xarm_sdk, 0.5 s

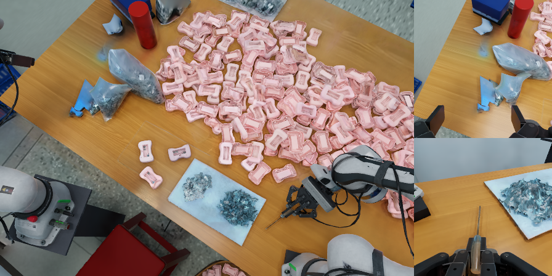R 182 -364 22, -65 52 -56, 62 79 2, 13. L 347 526 394, 47 1 -88, 0 -100 -2, 90. Camera 25 -111 1095, 31 9 -95, 26 -96 0
right.set_servo_cartesian([182.0, -363.7, 22.4, 178.3, -56.0, 143.3])
right.set_gripper_position(122)
left.set_servo_cartesian([347.0, 526.4, 394.1, -179.0, -28.1, -0.7])
left.set_gripper_position(850)

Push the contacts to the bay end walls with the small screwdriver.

right.set_servo_cartesian([178.0, -366.3, 20.5, 179.8, -55.3, 141.9])
right.set_gripper_position(3)
